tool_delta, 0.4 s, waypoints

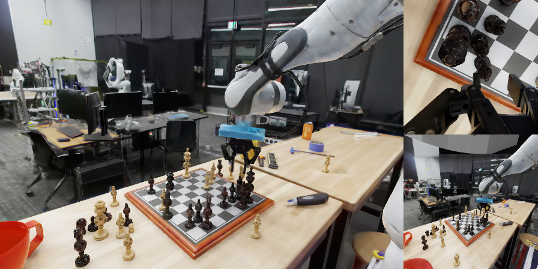R 143 306 725, 0 100 1, -95 -1 33, 35. Camera 419, 1 25 97, 100 -4 0

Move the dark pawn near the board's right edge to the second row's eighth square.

R493495524500500497501
